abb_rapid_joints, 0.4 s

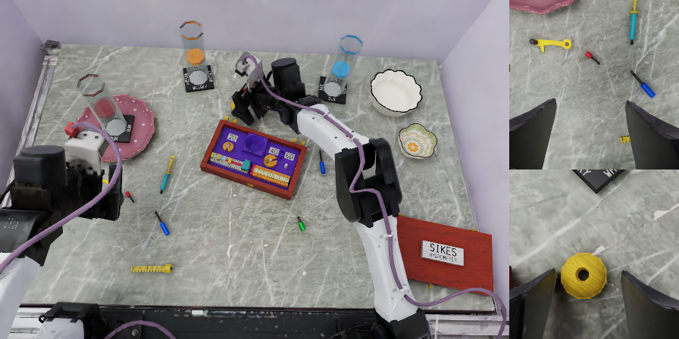R joints 23 148 115 -3 -31 -20, 566 14 20, 45 74 -50, 86 -52 0, 64. L joints -2 56 49 -43 6 6, 251 282 157, 63 -12 -77, -18 -98 0, 70. Camera 11 12 851, 40 -4 -92, 1 -100 5
T_ROB_R: MoveAbsJ [22.9,147.9,115.0,-3.3,-30.6,-20.5], vmax, fine, tool0;
T_ROB_R: g_MoveTo 63.9;
T_ROB_L: MoveAbsJ [-1.8,56.0,48.8,-43.5,5.6,6.1], vmax, fine, tool0;
T_ROB_L: g_MoveTo 70.0;

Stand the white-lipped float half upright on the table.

T_ROB_R: MoveAbsJ [23.3,148.1,114.9,-3.2,-31.2,-20.5], vmax, fine, tool0;
T_ROB_R: g_MoveTo 63.0;
T_ROB_L: g_MoveTo 69.5;
